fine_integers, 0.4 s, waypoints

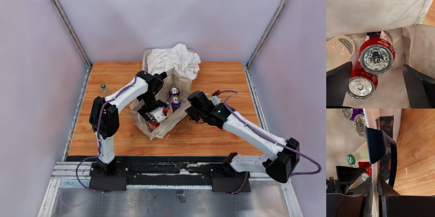R 246 -92 206, 66 14 -74, -56 -57 -60, 5. L 253 81 136, -37 -25 -90, -58 82 1, 82. Camera -184 13 970, 50 2 -87, 1 -100 -2
24606,-9221,20553,-23237,11179,-7816,454,25285,8068,13561,8163,-25655,1722,8195

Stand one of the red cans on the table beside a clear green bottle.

24584,-9246,20527,-23238,11177,-7815,0,25334,7836,8789,8058,-25771,1793,8235
